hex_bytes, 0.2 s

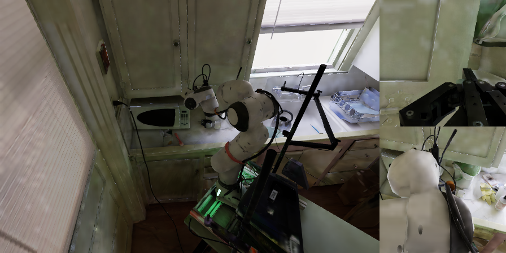R 57 817 1207, 15 41 90, 20 88 -43, 0. Camera 1197, 0 69 73, 100 0 0

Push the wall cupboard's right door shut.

A7382E8FA7D58527FCFFF
